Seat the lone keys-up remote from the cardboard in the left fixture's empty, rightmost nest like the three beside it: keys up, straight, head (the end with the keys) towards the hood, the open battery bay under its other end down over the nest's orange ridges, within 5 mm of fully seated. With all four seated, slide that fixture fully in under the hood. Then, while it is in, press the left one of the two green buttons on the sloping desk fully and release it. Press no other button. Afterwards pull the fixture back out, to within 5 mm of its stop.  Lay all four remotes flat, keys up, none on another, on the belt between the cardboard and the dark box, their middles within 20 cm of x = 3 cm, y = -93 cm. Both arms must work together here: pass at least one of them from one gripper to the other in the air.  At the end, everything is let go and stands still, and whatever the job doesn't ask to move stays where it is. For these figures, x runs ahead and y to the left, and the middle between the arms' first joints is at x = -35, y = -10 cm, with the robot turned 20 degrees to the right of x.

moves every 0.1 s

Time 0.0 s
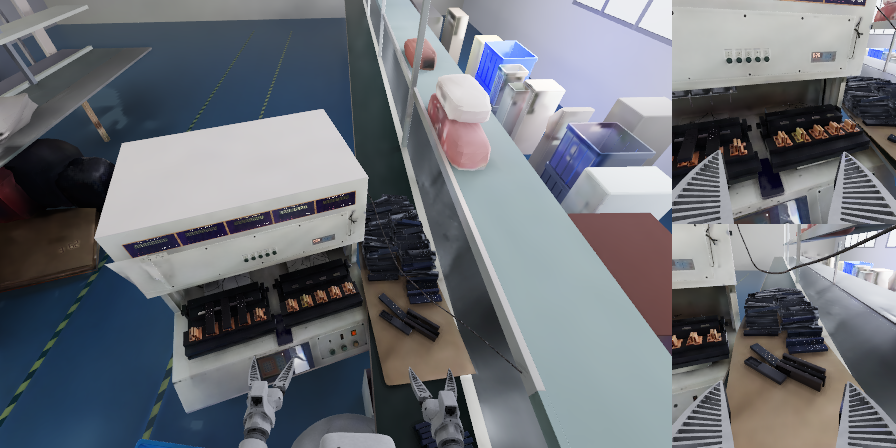C546 R573775341504541591600500496119e547718184 L442766349501535594600501499119e438715186

R499506509499497500500
R498512518499495500500
R495522535499490500485
R493529549498486499485
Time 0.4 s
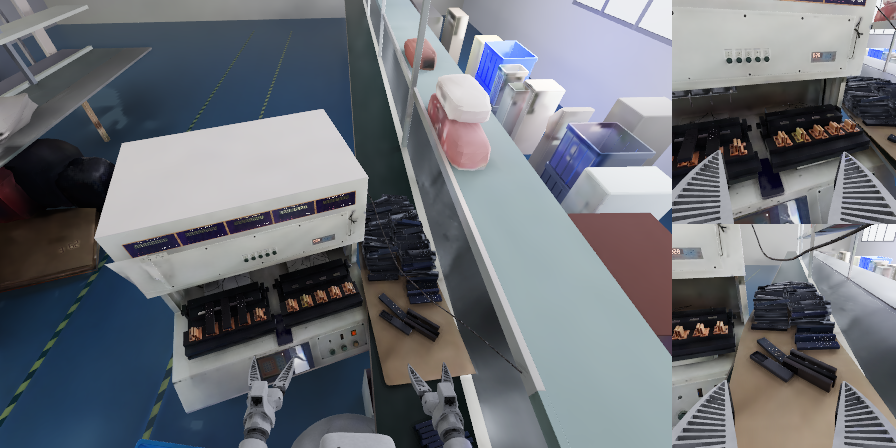C546 R572783349495544590600500506107e554732192 L442766349501535594600501499119e438715186

R492532560498483499481
R491532564498482499489
R492531567498482498483
R494529569498482498489
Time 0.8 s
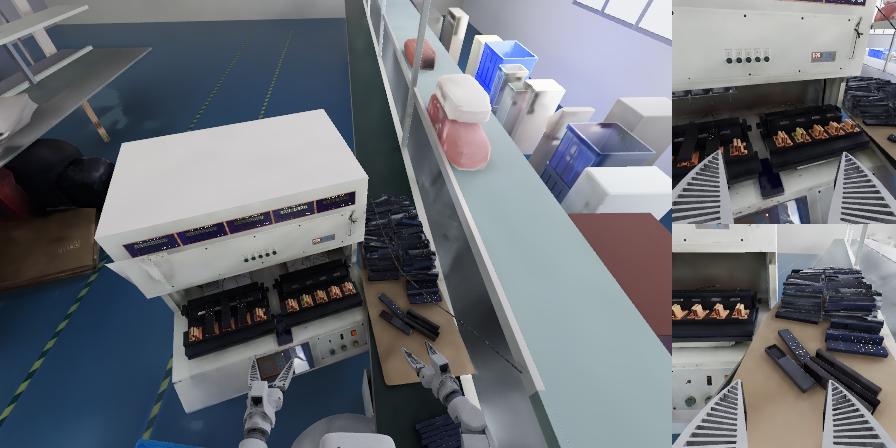C546 R569798373473549583595501531082e574755220 L442766349501535594600501499119e438715186

R494526570498483498485
R495524571498484497491
R496517573499484497487
R499514574499485497492
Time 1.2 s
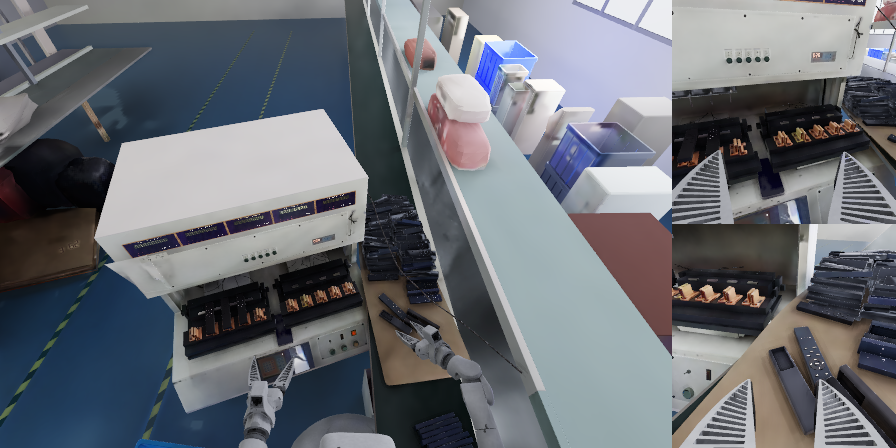C546 R564812397455554571585502553064e588761253 L442766349501535594600501499119e438715186

R502507568499487496491
R503502560499490497500
R503497546500493498500
R503495534501495499500
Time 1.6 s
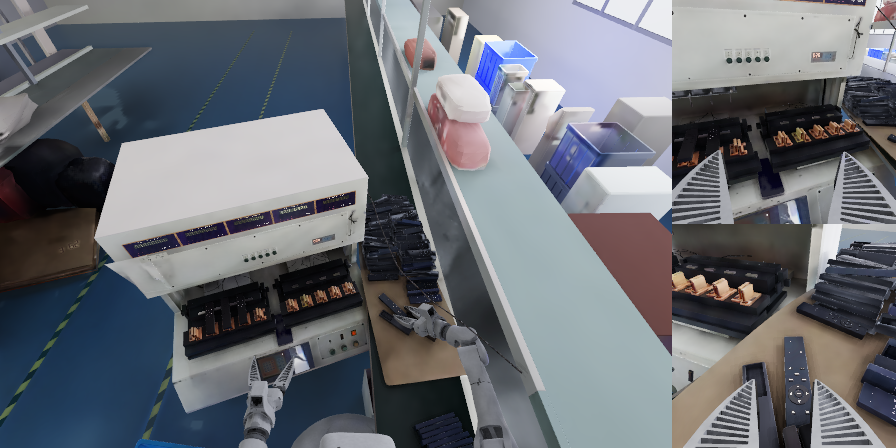C546 R564816416447557563577501564057e591757279 L442766349501535594600501499119e438715186

R502495518
R502496509
R500498503
hold
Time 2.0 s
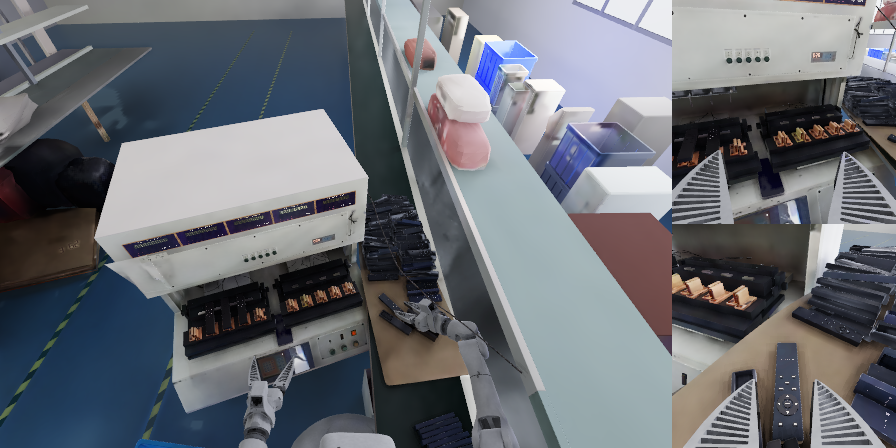C546 R565815420446557562576500565057e590756285 L442766349501535594600501499119e438715186

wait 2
R496505505
R492511510
R489517517
R488520521
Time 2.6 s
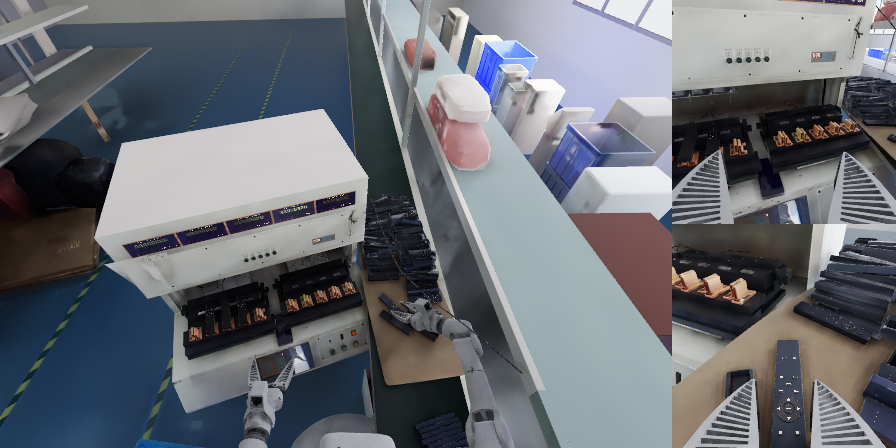C546 R562821423446558562576500565057e587755289 L442766349501535594600501499119e437715186

R490516517
R494511511 Le493499500
R498507506501500500491 Le492499500
R499504503500500500491
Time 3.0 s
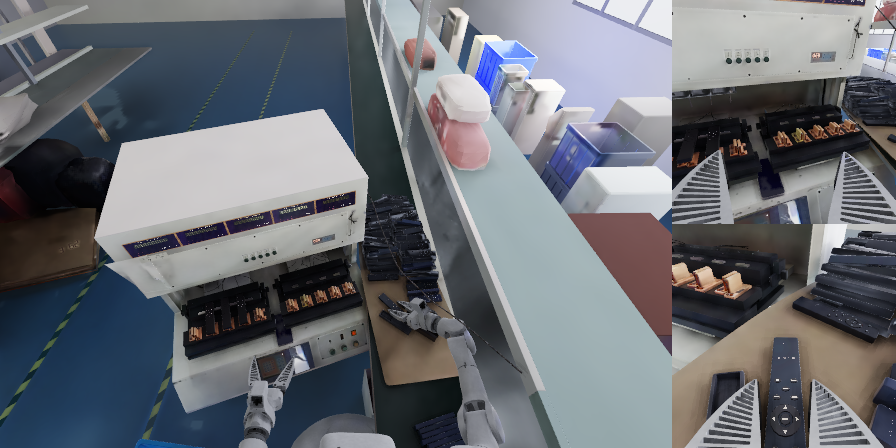C546 R560826427446557562576500565050e583754294 L442766349501535594600502499119e436715186

R500501502500501500460
R500500501500501500460
R500501500500500500465
R501502499500500500466
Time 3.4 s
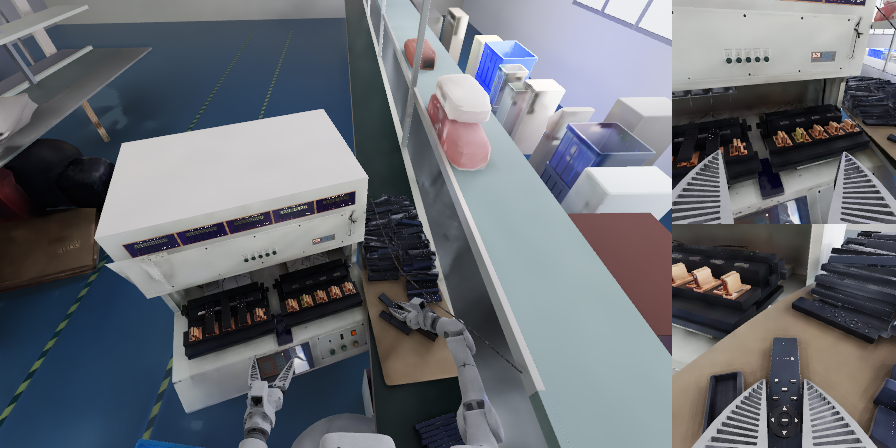C546 R560826427446557562576500565035e583754295 L442766349501535593600501499119e436714186

R501501500500500500465
R499490502
R498479503
R493468499502498499490 L503504502502504503500
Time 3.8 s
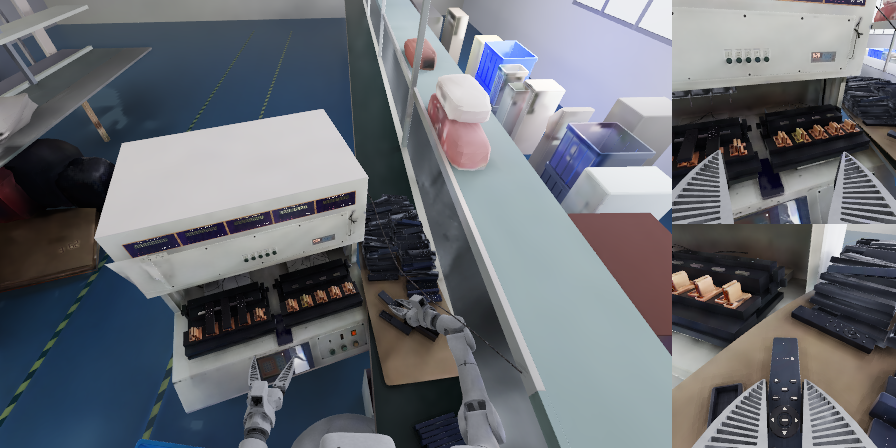C546 R558820428446557563575499566035e584754293 L442766349501535594600502498119e435715186

R488465493503495498490 L506508504503509506500
R475476475507488496490 L512514508505516510491
R466488459512481494490 L515517512507521514491
R459498446515477492490 L518521514509526517489
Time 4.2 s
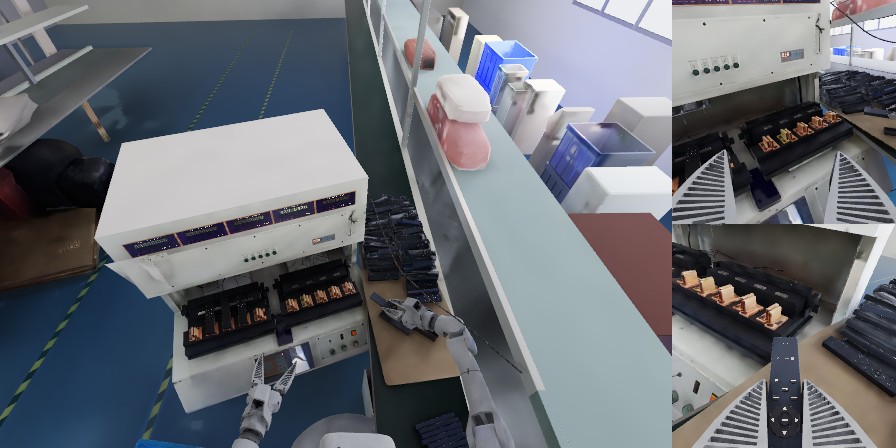C546 R547810418439553559561485578035e589756284 L446773352518529594595518476107e424719191

R455499442516476491490 L521522515510528518493
R451499442517477491490 L521523516511529518488
R449499444518479492490 L521523516511529518493
R446498449519482493490 L519523516511529519489
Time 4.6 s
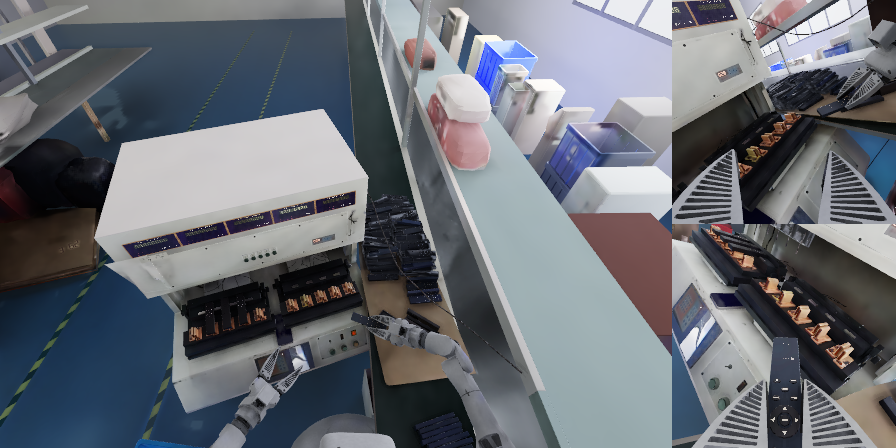C546 R527809398429548551532457585035e592759270 L455783356548524584572544446091e407728208

R443498451520484493490 L519523516511529519493
R442497452520485494490 L518523517511529520488
R442496454519486495490 L519523517510529519493
R449496460517488496490 L518522518510528519489
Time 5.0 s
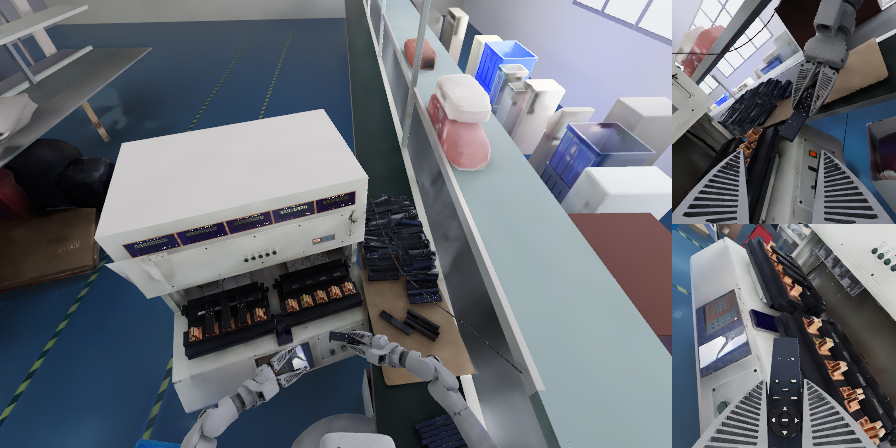C546 R504808381424542549509433573035e591760259 L463794360572528563533566432075e394735233

R456495466515489497490 L516521519511527518494
R469497476510492498490 L522520522509521514493
R478497483507495499490 L527519527507516512500
R489498492503498500490 L530515527505509507500
